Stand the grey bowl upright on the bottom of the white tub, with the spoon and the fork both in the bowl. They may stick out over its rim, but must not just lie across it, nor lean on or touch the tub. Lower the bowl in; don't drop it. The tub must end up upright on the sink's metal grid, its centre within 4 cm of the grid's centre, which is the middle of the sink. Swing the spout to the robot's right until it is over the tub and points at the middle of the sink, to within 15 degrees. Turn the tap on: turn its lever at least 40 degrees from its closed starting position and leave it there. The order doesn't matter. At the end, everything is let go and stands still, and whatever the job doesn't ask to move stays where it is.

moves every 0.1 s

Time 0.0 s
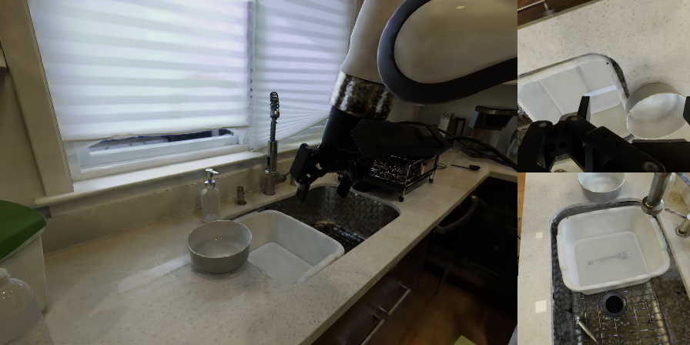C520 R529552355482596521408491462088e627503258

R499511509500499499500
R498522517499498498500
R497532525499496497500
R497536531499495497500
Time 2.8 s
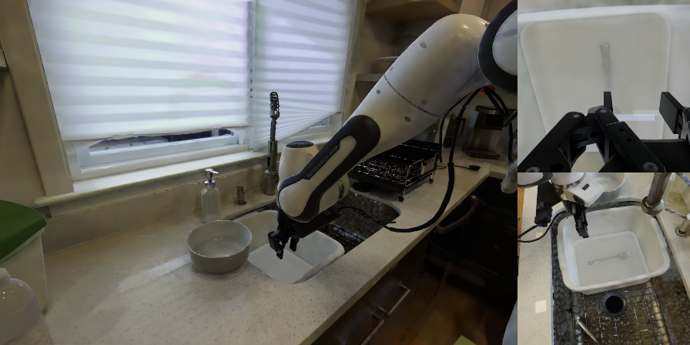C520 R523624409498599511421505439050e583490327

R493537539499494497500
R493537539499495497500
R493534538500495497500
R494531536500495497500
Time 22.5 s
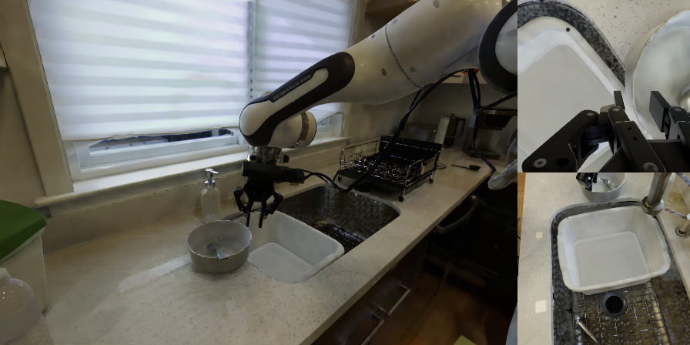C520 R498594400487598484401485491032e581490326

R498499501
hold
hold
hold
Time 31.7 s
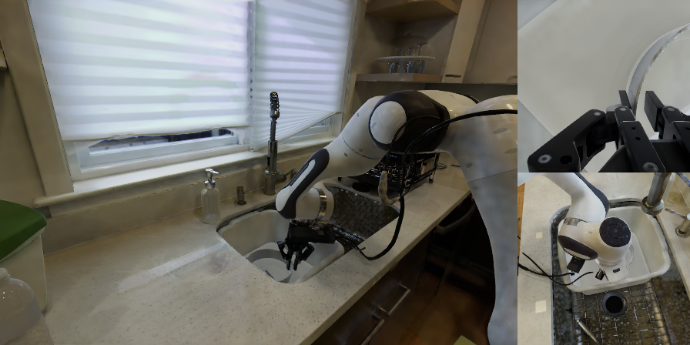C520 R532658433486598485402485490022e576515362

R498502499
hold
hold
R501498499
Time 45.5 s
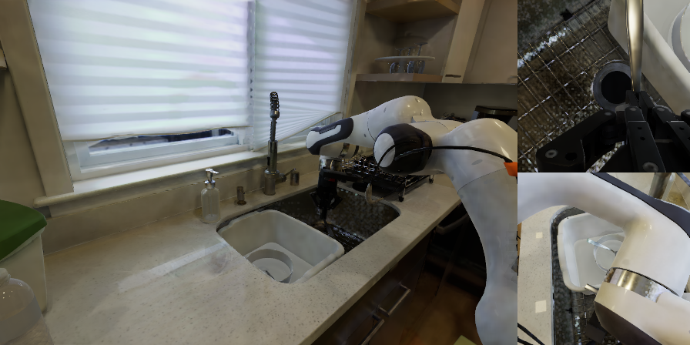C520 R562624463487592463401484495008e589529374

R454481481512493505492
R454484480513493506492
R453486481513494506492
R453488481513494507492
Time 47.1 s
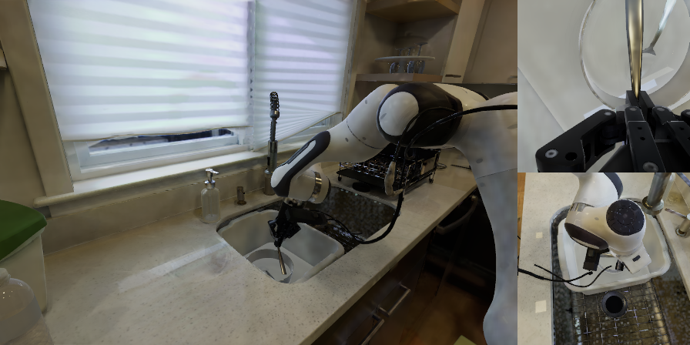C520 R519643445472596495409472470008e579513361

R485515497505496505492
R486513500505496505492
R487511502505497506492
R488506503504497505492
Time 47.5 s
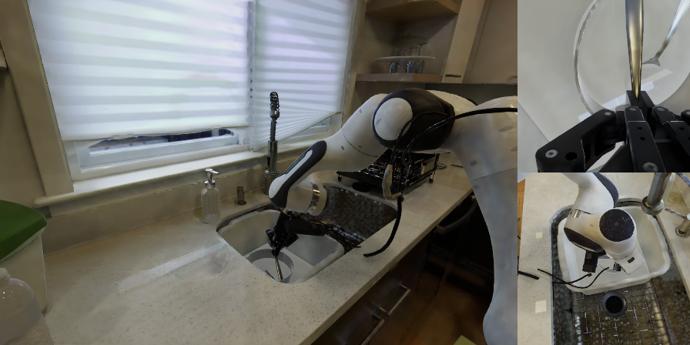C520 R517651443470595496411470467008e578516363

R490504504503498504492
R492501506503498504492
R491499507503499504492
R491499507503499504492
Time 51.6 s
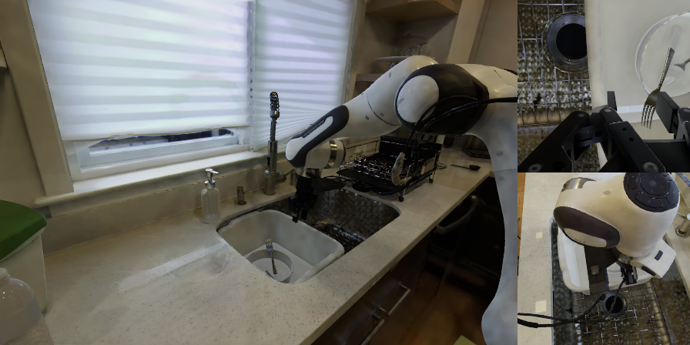C520 R540620454488599494423487437044e584505355

R514499511501496496500
R514500512501496496500
R514501512501496496500
R514501512501496496500
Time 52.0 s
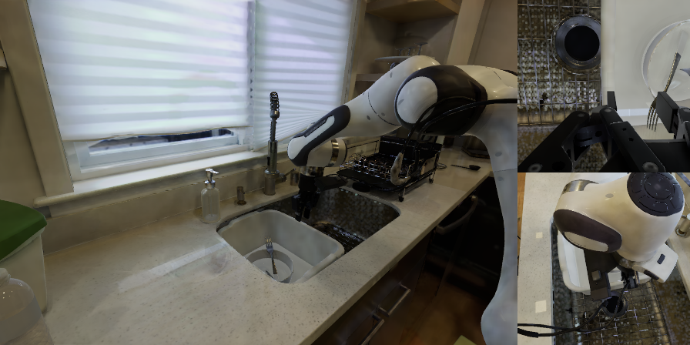C520 R543620456490599494425488435044e584506356

R513501512501497496500
R512501512501497496500
R510501511501497497500
R508501509501498497500
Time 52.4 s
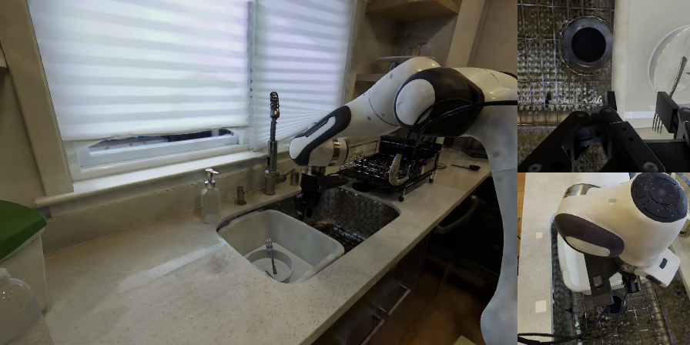C520 R545620457491599493427489433044e584507357

R506501508501498497500
R505501507501499497500
R504500506501499497500
R504500506501499497500
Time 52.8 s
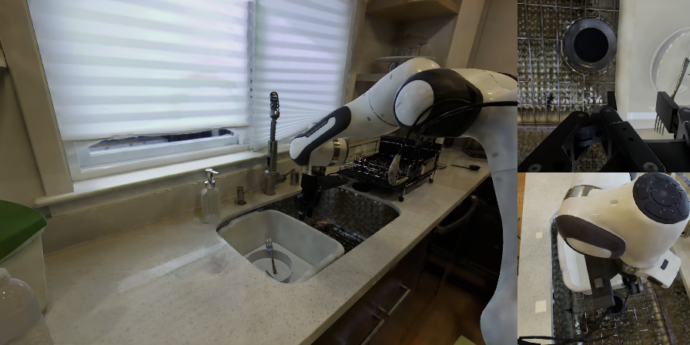C520 R546620458492599494427490432044e585507357

R503500505
R502500504
R501501502
hold
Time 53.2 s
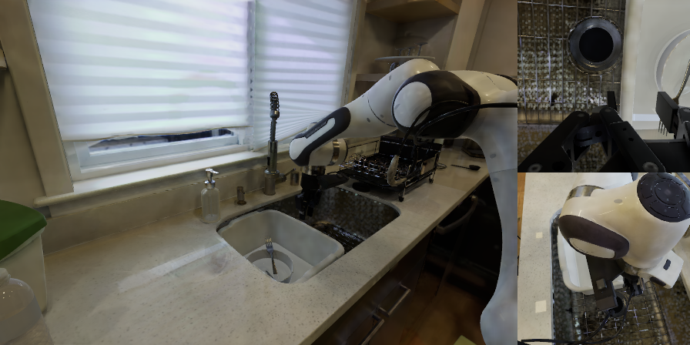C520 R546620459494600494428491431044e584508358

hold
hold
hold
hold
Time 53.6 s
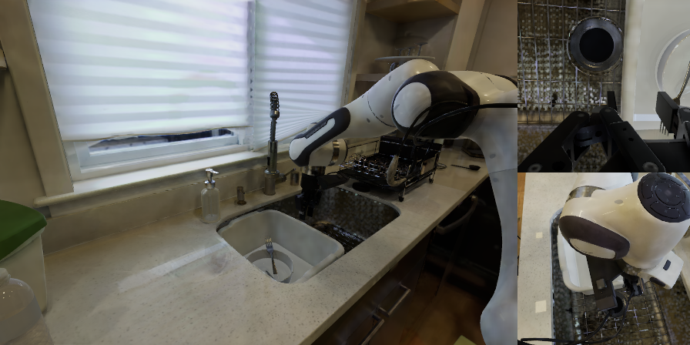C520 R547621459494600494427491432044e584508358

R499512499
R498525498
R497533498
R496536499
R496530500
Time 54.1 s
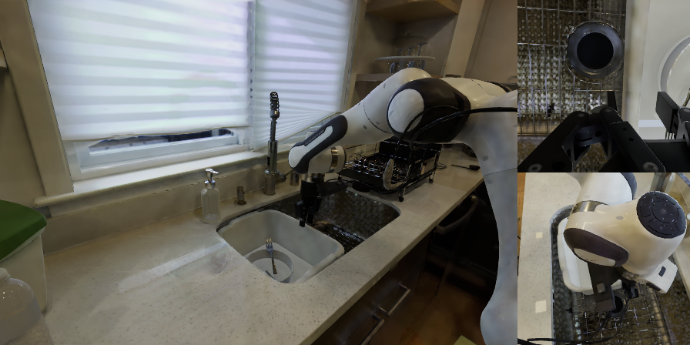C520 R547629458494600492427490432044e584511360

R495522501
R495512501503500501460
R496505501503500501460
R496501501503500501460
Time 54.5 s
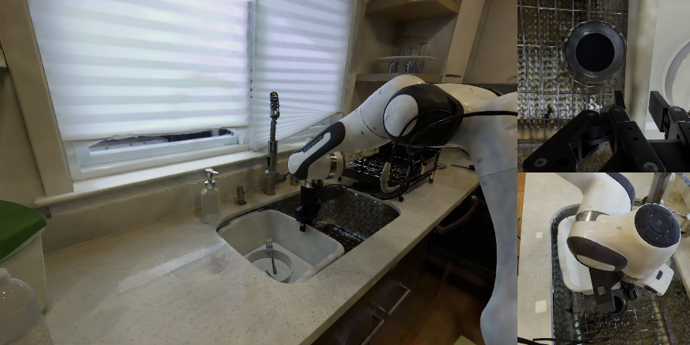C520 R547633458494599492427490432026e583513362

R496500501503500501469
R496500501503500501479
R497501501503500501484
R497500501503500501484
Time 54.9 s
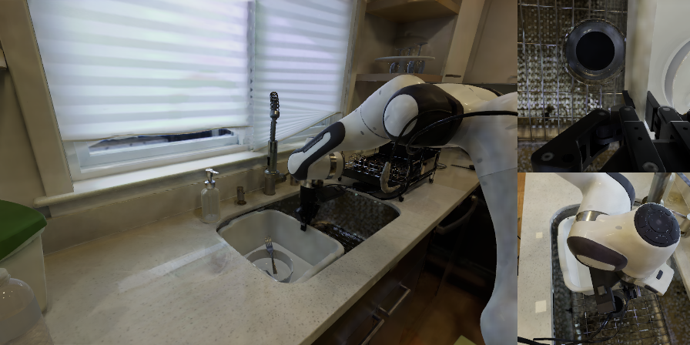C520 R546633458494600492427491432016e583512362

R497500500502500501484
R498500498
R499500497
R500500496
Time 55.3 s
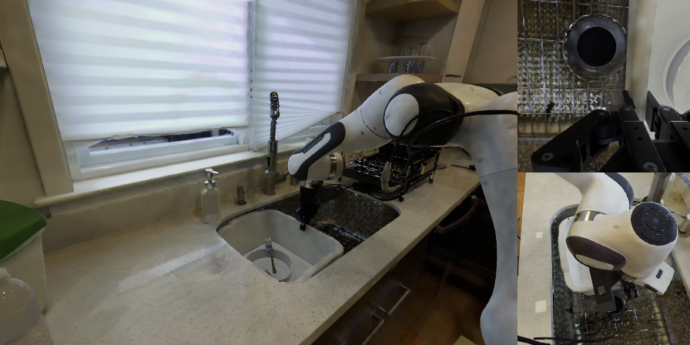C520 R546633459493600494427491432016e583512362

R500500496
R506500500
R512499504
R520498510
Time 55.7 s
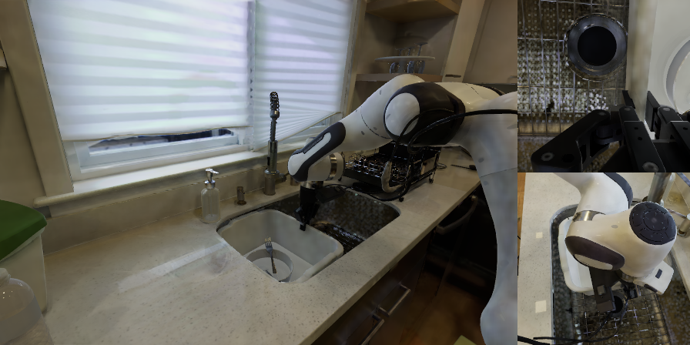C520 R546633459493600495427492432016e584512362

R529497516
R537497521
R540497525
R539497528
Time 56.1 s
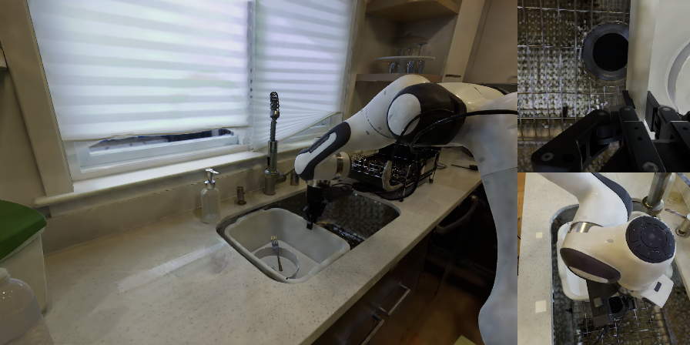C520 R554633462494600496426493433016e586512363

R536498530
R534498530498498500490
R533498530498498500490
R533498530498498501490
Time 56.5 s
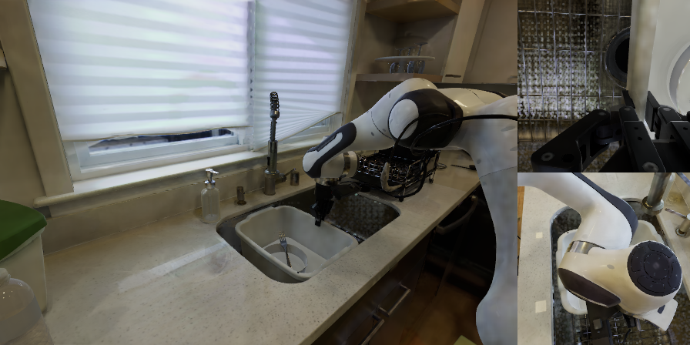C520 R563633468494600496426493433016e589515365

R534499530497498501490
R535499530497498501490
R535499531497498501490
R534499530498498501490
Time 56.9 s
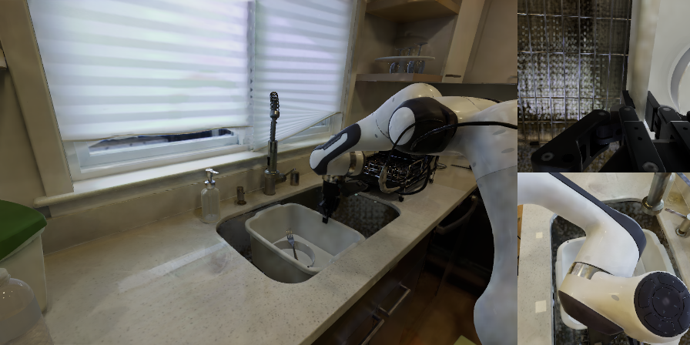C520 R572633474494600496426493433016e591518368

R531500528
R526500524
R522500521497498501490
R519500518497498501490
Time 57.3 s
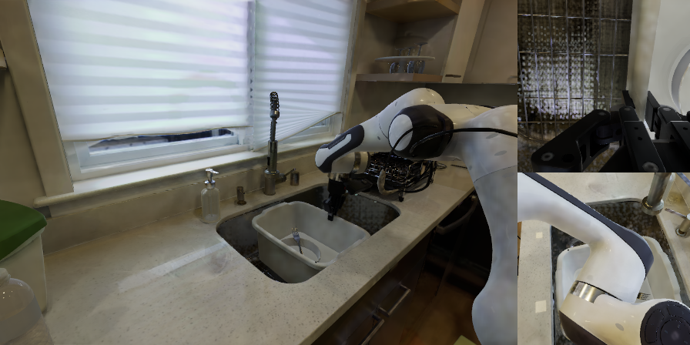C520 R578633479494600496426493433016e593522371

R518500517498498501490
R517500515
R516500514
R516500513
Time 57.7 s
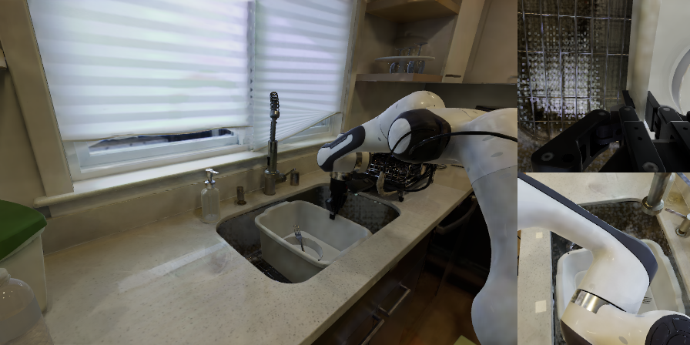C520 R580633481494600496426493433016e594524372

R516500513497499501490
R516500513497499501490
R514500511497499501528
R512500510498498501528
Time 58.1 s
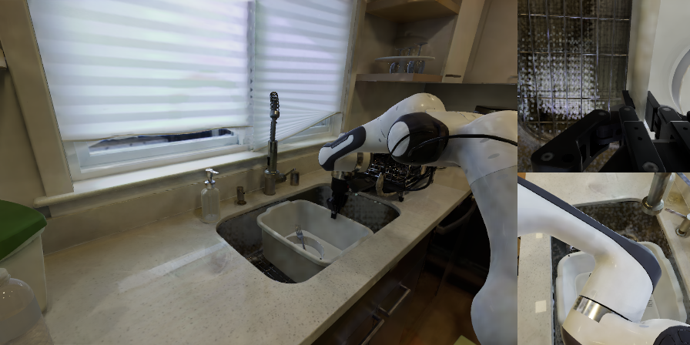C520 R582633483495600496426493433021e595525373

R510500508498498501527
R508501506498498501518
R507501505497498501509
R506501504497498501500
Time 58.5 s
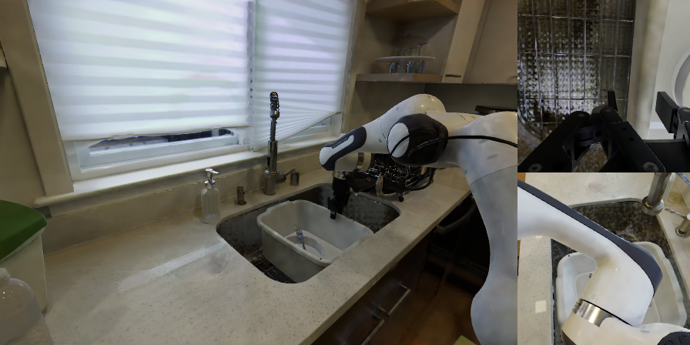C520 R584633483495600495427493433043e595526374

R505500505
R503497507
R500495507
R498494505
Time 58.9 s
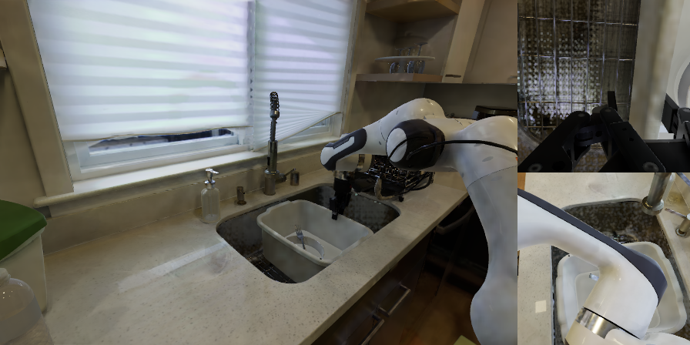C520 R585634484494600493427491432043e596529375

R498495503
R499497501
hold
hold
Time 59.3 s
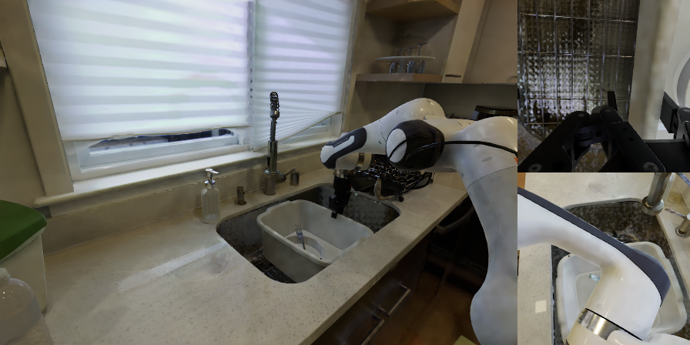C520 R585633485494600493427491432043e596529375

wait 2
R500483500502501501500
R500466502503501502500
R490459506508500505493
R480457509511500509493
R471463509513500510485
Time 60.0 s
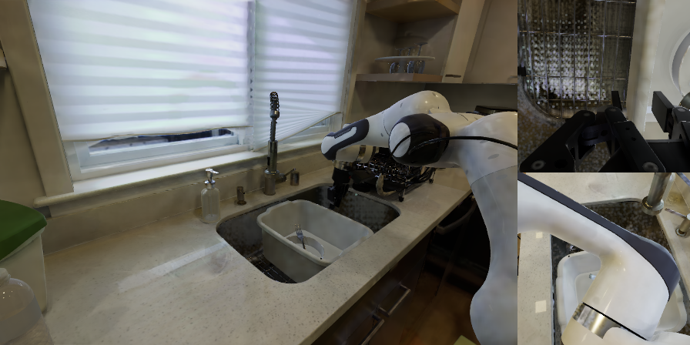C520 R581623489488599501428492431035e596525373

R467472507514500510490
R466477505514500510482
R465478504514500510489
R466476504514500511480
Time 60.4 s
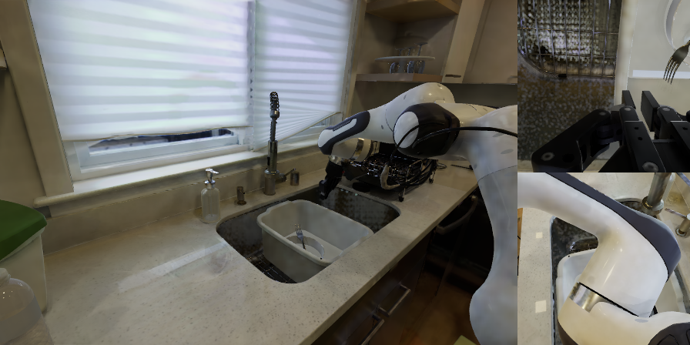C520 R569616495477596515428494430014e596521370

R467475504515500511489
R468474504515500510486
R469474504514500510500
R468475503514500509500
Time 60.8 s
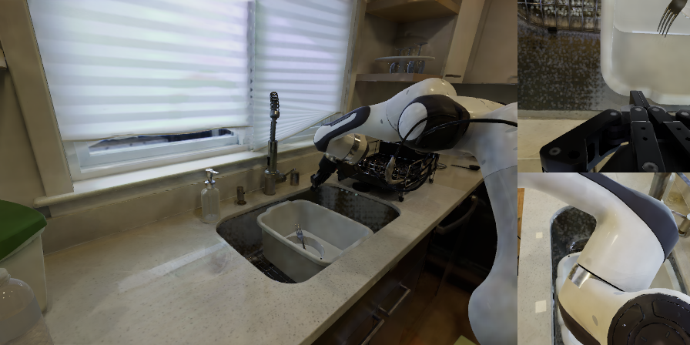C520 R558608500466589529429495430000e596518368

R468475503514500509500
R468475504514500509500
R468475504514500509500
R471478507513500508500
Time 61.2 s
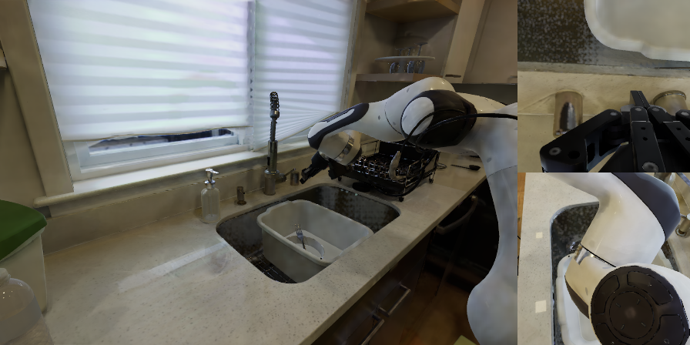C520 R547601505456580540430497429000e596517368

R473481511512500507500
R481484511508500504500
R486487511505501502500
R489486513503501500500
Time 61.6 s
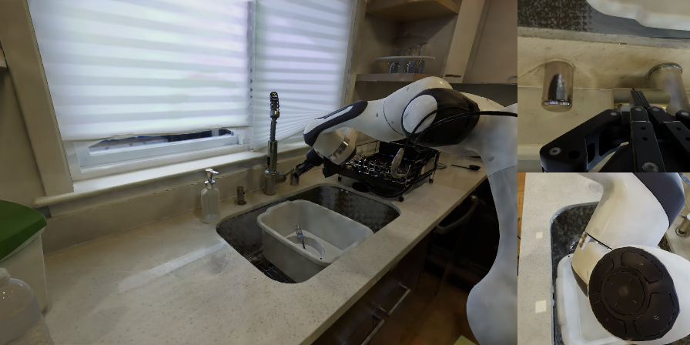C520 R541596507452575545430499429000e595517368

R489485515
R485484518
R482484520
R480486523
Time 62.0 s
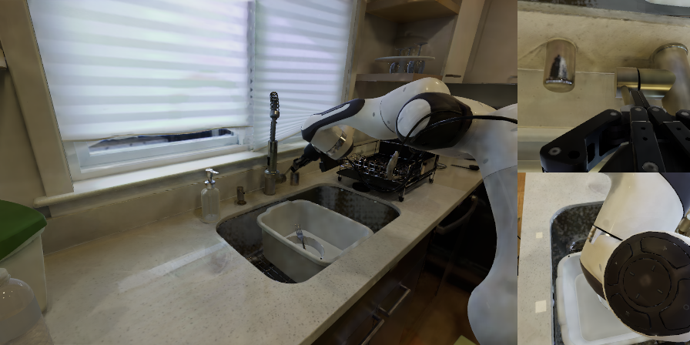C520 R538590511452574547430499429000e594519369

R479489523
R481492522
R483496520
R485498518
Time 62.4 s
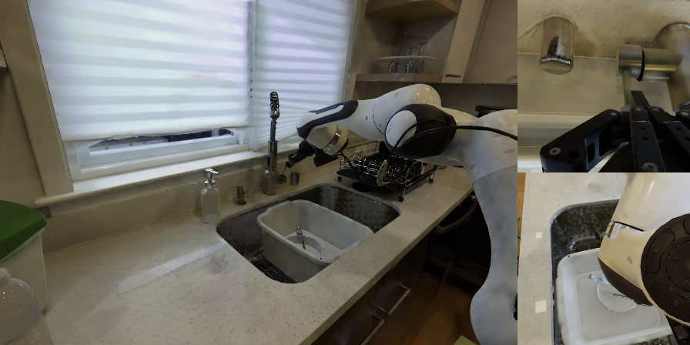C520 R533588516452574547430499429000e590524372

R487500516
R489501514
R491502512
R491502511
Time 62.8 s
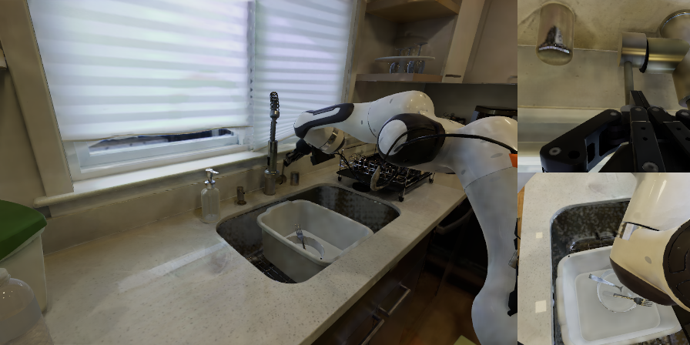C520 R531587519451574547430499429000e589529374

R491503511
R492503510
R494503507
R496503505
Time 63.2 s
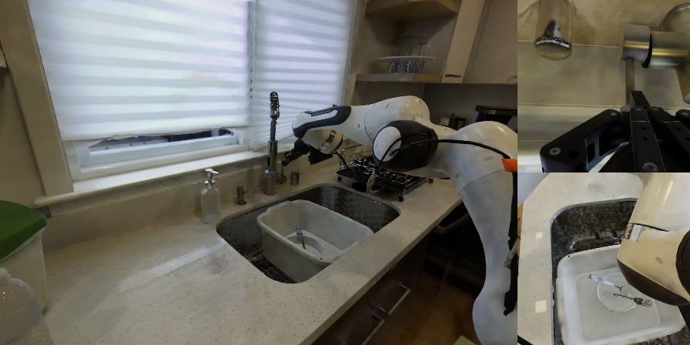C520 R529587521451574547430499429000e587532376

R497502504
R498502503
R498502502
R498502502
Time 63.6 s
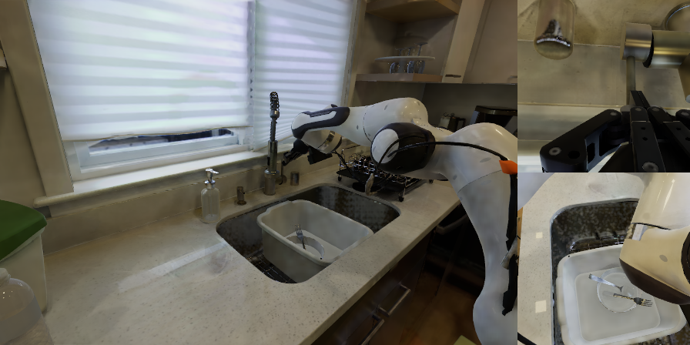C520 R529587522452574547430500429000e587533376

R499502501
hold
hold
hold
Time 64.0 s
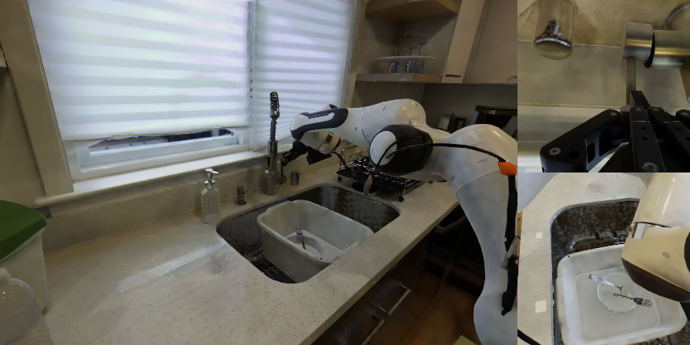C520 R529588522453575547429500429000e586533376

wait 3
R507489490500500499500
R514478480501501497500
R515474466501501494500
R515474452502502492500
R512479442501502491500
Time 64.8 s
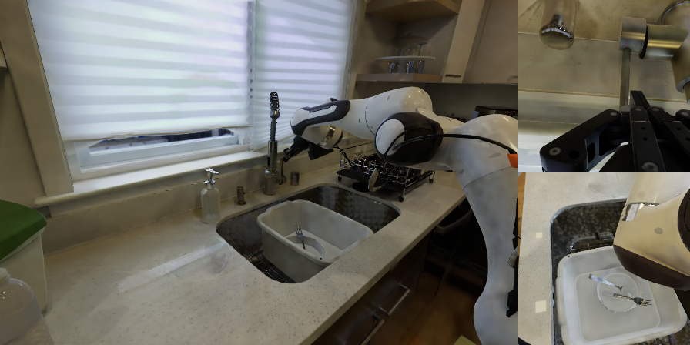C520 R530581518456575549429504430000e587525372

R510486434501503490500
R509492431501503490500
R509495429501503490500
R509495429502503490500
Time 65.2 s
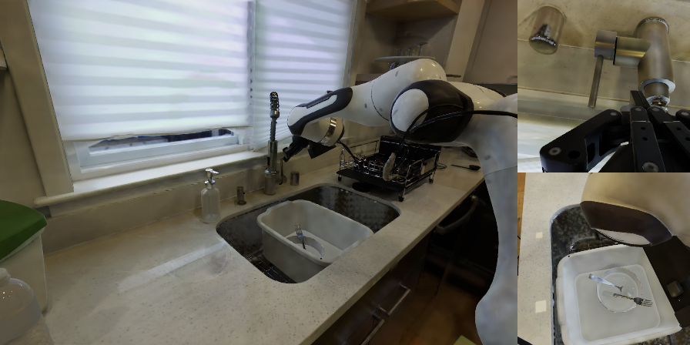C520 R529578504463578550429510431000e586511361

R510493429502503490500
R510491430502504490500
R510490430502503491500
R509489430503503491500
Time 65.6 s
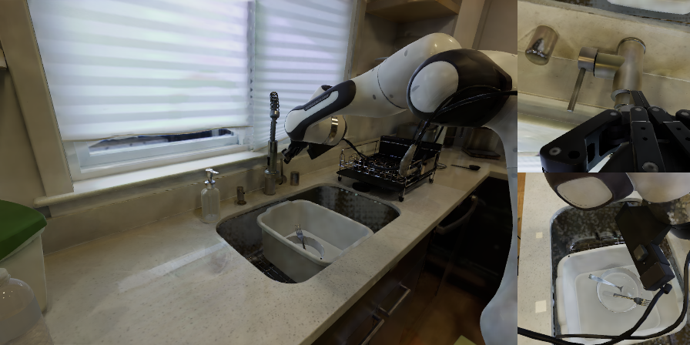C520 R528575490471581552428518433000e585500349

R508488431503503491500
R506489431503504491500
R503489432503504491500
R500490432503504492500
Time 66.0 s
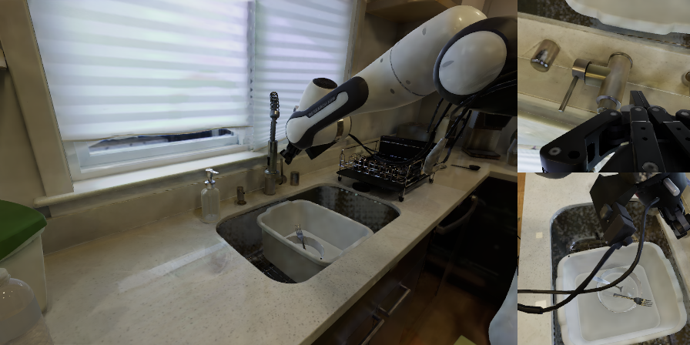C520 R528571476483582555428528436000e585493337

R498492432502504492500
R496493432501504492500
R494494433500504492500
R490494435500504491500
